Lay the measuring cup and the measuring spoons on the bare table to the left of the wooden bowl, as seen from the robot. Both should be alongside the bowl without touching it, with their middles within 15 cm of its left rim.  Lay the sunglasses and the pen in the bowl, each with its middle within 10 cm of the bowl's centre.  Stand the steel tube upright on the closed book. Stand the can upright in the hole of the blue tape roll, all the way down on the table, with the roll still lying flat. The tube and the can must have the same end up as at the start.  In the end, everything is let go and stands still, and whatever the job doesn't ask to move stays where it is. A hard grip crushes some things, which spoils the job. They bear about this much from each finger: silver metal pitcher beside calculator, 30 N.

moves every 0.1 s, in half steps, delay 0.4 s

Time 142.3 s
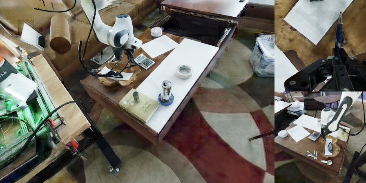C552 R470671442498600501468498595008e431513389

R436476481497562497492
R438480482497562495492
R446496481497552495492
R456508480497542495492
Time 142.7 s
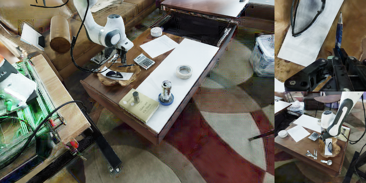C552 R457671444498600501498499600008e424509396

R472510478499532494492
R490518478499524494492
R504522476500516494492
R513524476500512494492
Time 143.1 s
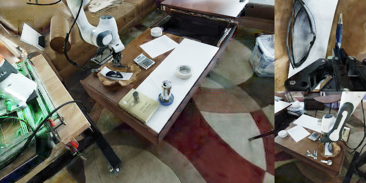C552 R446672446497600500522500598008e417508401

R516522482500510494492
R517522487500510494492
R518518491500510494492
R521516493500510494492
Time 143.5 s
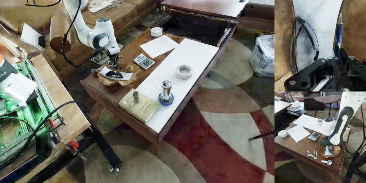C552 R441675445497600500529501596008e415510404

R521516493500510494492
R521512493500510494492
R521508493500510494492
R518506491500510494492
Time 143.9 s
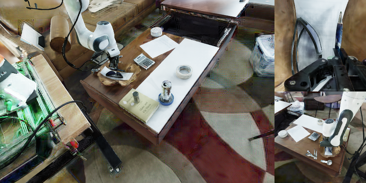C552 R440679444497600500530501596008e415513404

R518502491500510494492
R518500491500508494492
R518498491500508494517
R518498491500508494517
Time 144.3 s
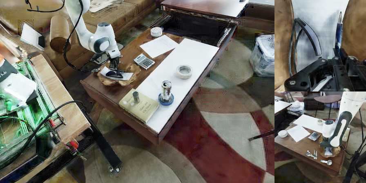C552 R440681444497600500530501595008e415515404

R516498490500508494517
R511498493501504496508
R503498495
R499498496
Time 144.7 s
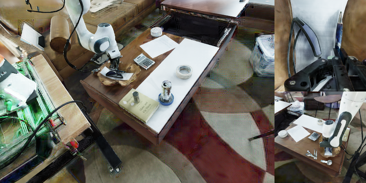C552 R441681444498600500531501595012e415516404

R497496495
R497496495
R497496495
R497496497
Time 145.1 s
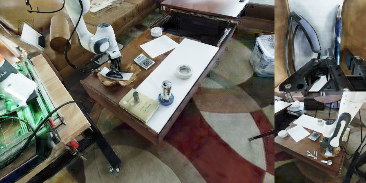C552 R443682444500600501533499594025e414516405

R498496499
R500494500
R500494500
R500494500
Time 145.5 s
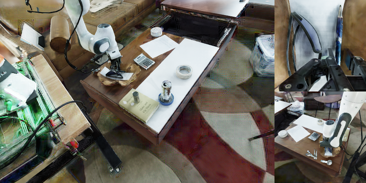C552 R443682443500600501533499594025e414516405

R500494500
R500494500
R500496500
hold
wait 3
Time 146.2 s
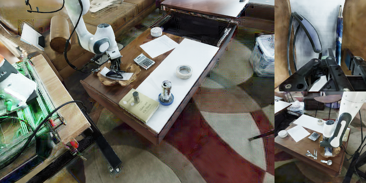C552 R443681443500600501533499594025e414516405

hold
R500478500
R500456500
R500412498
R498374499
R497344495498500500540
R494326491496500501540
R488324484495500503540
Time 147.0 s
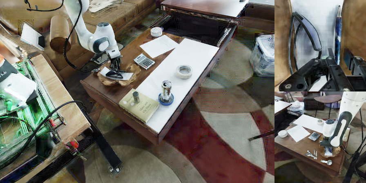C552 R443679443500600501534499594025e414512405

R485330483495500503540
R485380481495500503540
R485428481496500501534
R487470483496500501526
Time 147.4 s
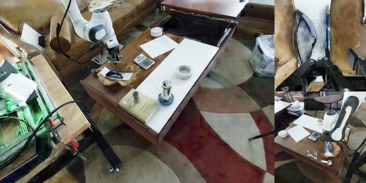C552 R444659445501600502534497594040e412496402

R491496488496500501517
R496506493496500501509
R500504500
R500504502
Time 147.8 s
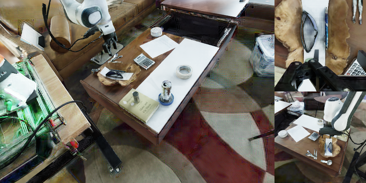C552 R443641444500600502534498594074e408479397

R501502504
R503502505
R505502505
R505502505
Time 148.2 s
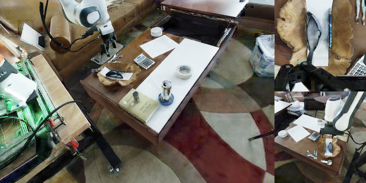C552 R442641442500600500534500594087e408478397

R505502505
R503502505
R503504503
R500504502
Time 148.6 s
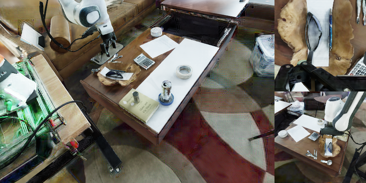C552 R442641442500600500534500594087e407478397

R500504500
R500506500
R500504500
hold
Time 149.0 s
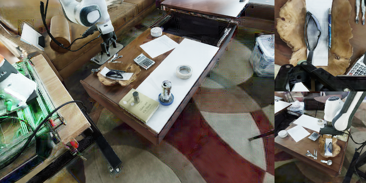C552 R442641443500600500534500594087e407478397

hold
hold
hold
hold
hold
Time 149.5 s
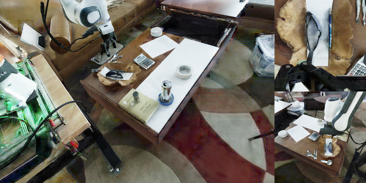C552 R442641443500600500534501594087e407479397

hold
hold
hold
hold
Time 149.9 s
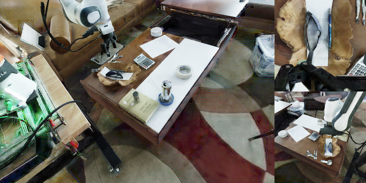C552 R442641443500600500534500594087e407479398

hold
hold
hold
hold
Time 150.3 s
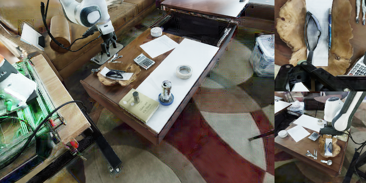C552 R442641443500600500534500594087e407479398

hold
hold
hold
hold
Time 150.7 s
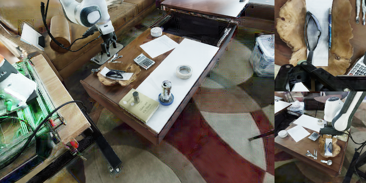C552 R442641443500600500534500594087e407479398

done
